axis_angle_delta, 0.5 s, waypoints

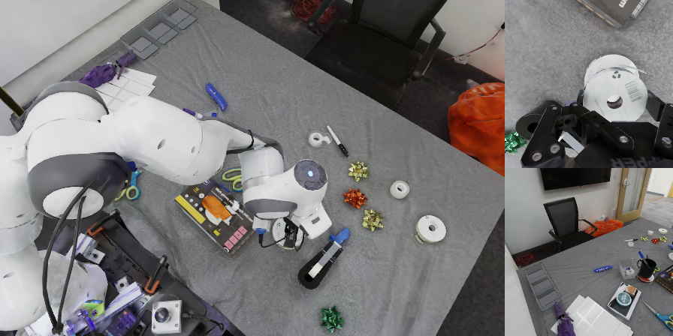R 493 -330 84, -2 1 -100, 88 48 -1, 82. Camera 193 -443 1052, 35 29 -89, 64 -77 0

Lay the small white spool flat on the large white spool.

position: 1.2 -1.3 -1.9; rotation: -0.58 -0.79 -0.18 1.3; gripper: 4.1
